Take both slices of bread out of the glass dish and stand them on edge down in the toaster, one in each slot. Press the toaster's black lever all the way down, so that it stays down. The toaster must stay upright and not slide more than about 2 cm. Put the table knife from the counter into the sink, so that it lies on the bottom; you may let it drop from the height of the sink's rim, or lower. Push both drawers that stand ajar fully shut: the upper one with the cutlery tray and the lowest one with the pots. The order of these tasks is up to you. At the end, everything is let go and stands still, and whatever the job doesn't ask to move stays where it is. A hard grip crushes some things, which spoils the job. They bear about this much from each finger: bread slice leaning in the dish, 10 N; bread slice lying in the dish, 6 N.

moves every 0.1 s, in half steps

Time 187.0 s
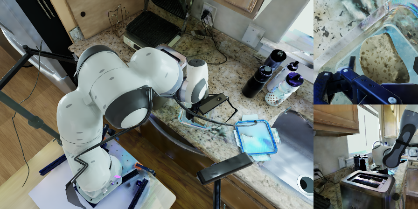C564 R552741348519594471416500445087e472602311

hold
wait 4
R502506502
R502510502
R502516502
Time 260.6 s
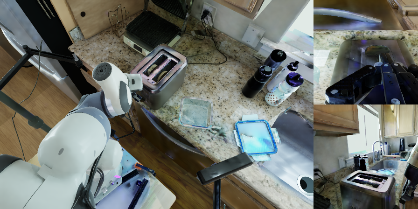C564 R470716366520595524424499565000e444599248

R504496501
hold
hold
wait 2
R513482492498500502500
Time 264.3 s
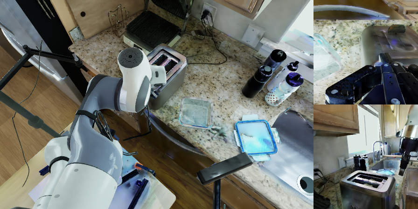C564 R487693356508597521423492563000e446615228

R553498492490486501500e443434567
R566498493490484501500e438422586
R574500493488482502500e438414604
R580504495488480504500e444412619
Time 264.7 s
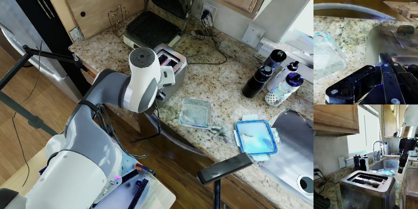C564 R494693353505598519418494557000e438608235

R585508498490480503500e452412632
R591514499491478505500e464416645
R595522501493478505500e477422653
R599528502495476505500e492430657
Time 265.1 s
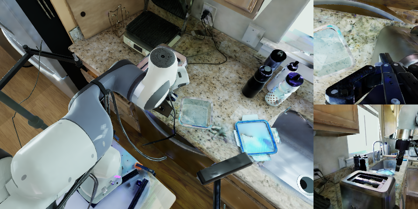C564 R505694352501599516413493549000e432598250

R603534501497476507500e509440658
R605542501499476506500e524450656
R605548499503476506500e538460650
R605552499505478505500e551470642
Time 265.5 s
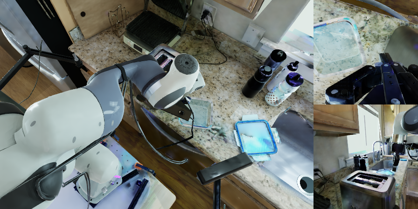C564 R517700350497599516409491540000e433592268

R600556496507480505500e559480631
R596558494507480503500e565488618
R590558495508482503500e570496605
R584556496510484503500e572502591
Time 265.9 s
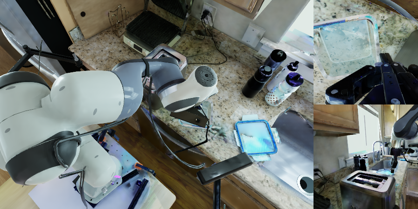C564 R528708347494598519406488532000e440590282

R574552495510486501500e567506575
R566546497510488501500e561508562
R555536500510490501500e552508549
R541524506508492501500e542508536
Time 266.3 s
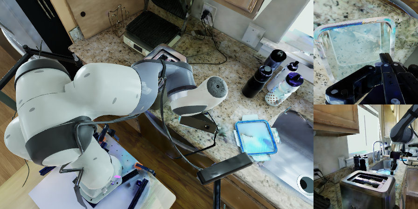C564 R535714344492598521405486527000e446590290

R532514510508494499500e530506524
R524508513508496499500
R520504513508496499500
R518502512506496499500
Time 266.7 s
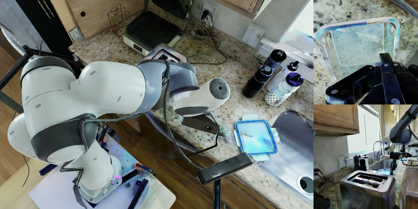C564 R537715344492597521404486526000e448591291

R518502512506496499500
R516504512506498499500
R515504508
R513506504
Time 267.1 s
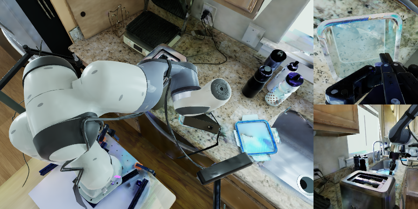C564 R538715346492597523404486525000e449591292

R508506501
R504502499
hold
hold
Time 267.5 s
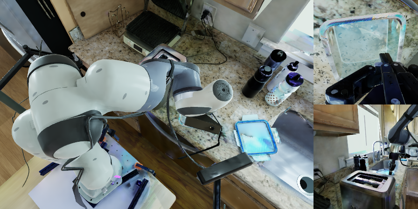C564 R539716346492597523404486525000e450591293

R496496501
R496496501
R496496501
R496496501
R496496499
R498496498
R498496498
R488516502500506500500
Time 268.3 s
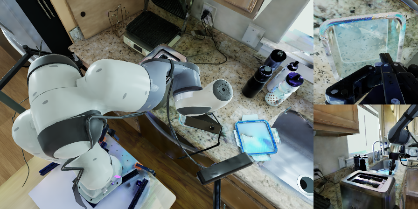C564 R539716346492597523404486525000e450591293

R476534503500510500500
R468554505500514500500
R460568504498518500500
R462576501498516500500
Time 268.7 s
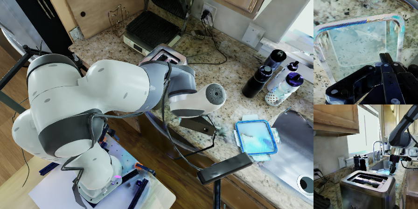C564 R536721347494597525405486530000e450591294

R466580503496514503500
R472576504496510503500
R479570505
R480554505
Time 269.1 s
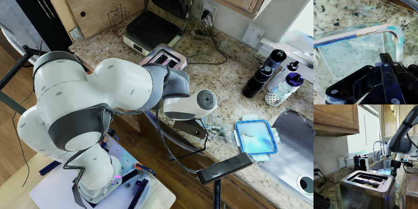C564 R532730347494597525408486535000e453592297

R478538503
R477524507
R475516512
R474512516
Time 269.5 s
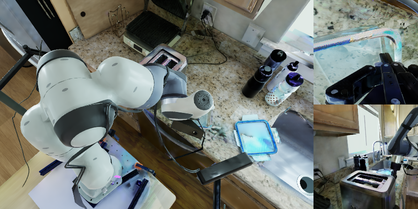C564 R530733348494597525408485535000e454592298

R474510518
R474508518
R470508518
R468508519
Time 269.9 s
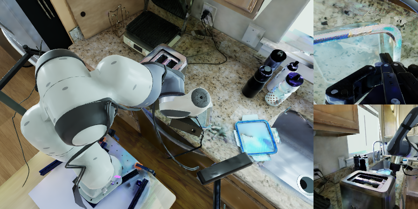C564 R529733350494597525407486534000e454592299

R469508521
R472506514
R477504509
R494488503
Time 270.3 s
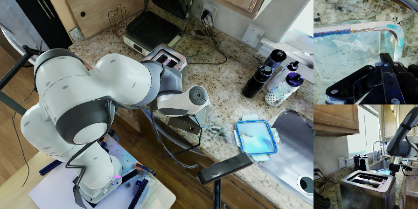C564 R527734352494597525407486533000e453592299

R512472498
R520434497
R525400494
R521390489
